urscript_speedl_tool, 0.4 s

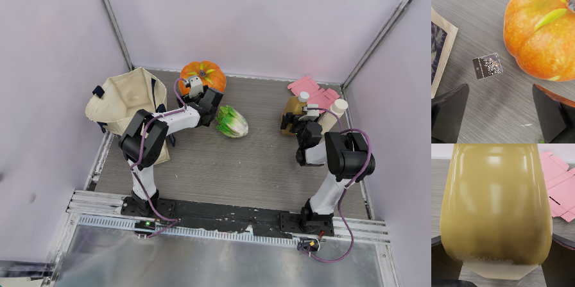R 374 838 610, 2 12 99, 100 1 -2, 87. L -86 799 644, -44 40 81, 88 -1 48, 86. Camera 929, 2 87 49, 100 -2 0

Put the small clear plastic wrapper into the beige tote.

speedl(in_tool([0.007, -0.001, -0.121, 0.00, 0.00, 0.00]), a=5) # right
rq_move(1) # right
speedl(in_tool([-0.073, -0.029, 0.093, 0.09, 0.02, -0.03]), a=5) # left
rq_move(2) # left
